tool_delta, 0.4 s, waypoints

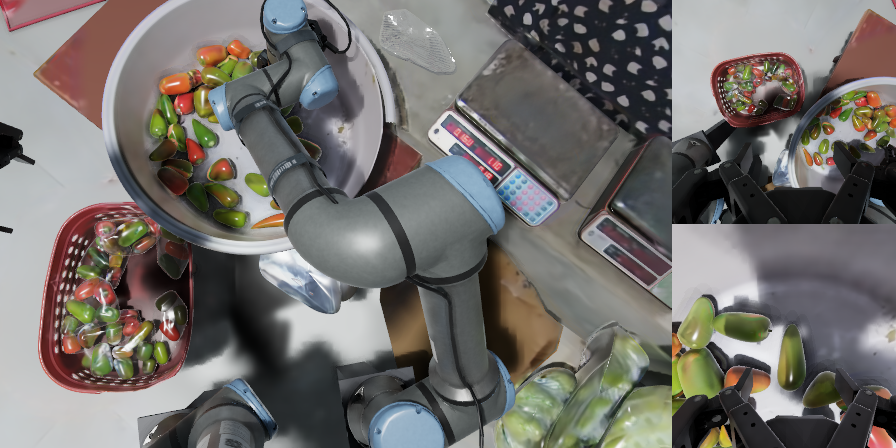R -23 1047 501, 0 100 0, 80 0 -60, 88. L -365 640 148, 1 100 3, 20 -3 98, 88. Camera 1290, 9 98 18, 100 -9 0

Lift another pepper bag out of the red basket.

R437532375500500449499 L500500500500500500499
